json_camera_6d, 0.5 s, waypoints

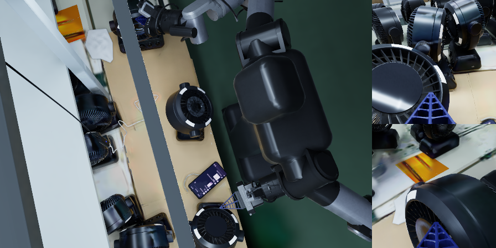R -189 -405 1425, -82 -23 53, 35 -93 13, 0. L 130 300 1328, -92 39 8, -35 -89 30, 0. Camera 1586, 0 -18 -98
{"right": {"position": [-0.189, -0.405, 1.425], "rotation": [-0.460, -0.292, -0.838, 0.346, -0.929, 0.134], "gripper": 0.000}, "left": {"position": [0.130, 0.300, 1.328], "rotation": [-0.185, -0.248, -0.951, -0.351, -0.887, 0.300], "gripper": 0.000}}

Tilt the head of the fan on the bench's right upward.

{"right": {"position": [-0.203, -0.457, 1.435], "rotation": [-0.412, -0.270, -0.870, 0.418, -0.905, 0.083], "gripper": 0.000}, "left": {"position": [0.130, 0.300, 1.328], "rotation": [-0.189, -0.253, -0.949, -0.355, -0.883, 0.306], "gripper": 0.000}}
